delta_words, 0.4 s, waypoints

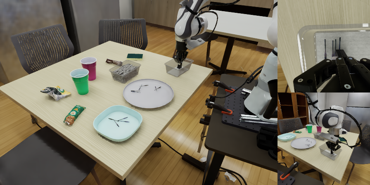R 256 554 1074, 2 100 -1, -70 1 -71, 3. Camera 583, 0 58 82, 100 1 0

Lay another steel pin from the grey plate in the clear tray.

R left 4 down 4 away 4 ccw 1 tipleft 1 close 3
